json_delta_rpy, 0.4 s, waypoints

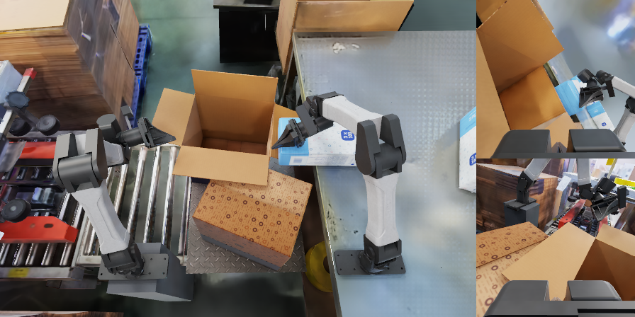R 366 -90 394, -31 91 -27, 91 37 18, 0. L 402 261 396, 38 -92 -6, -46 -25 85, 0. Camera -122 46 1212, 48 -1 -88, -2 -100 0

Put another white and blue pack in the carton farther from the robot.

{"right": {"position": {"x": 7.8, "y": -19.8, "z": 38.2}, "rotation": {"roll": -0.7, "pitch": 1.8, "yaw": -3.3}}}
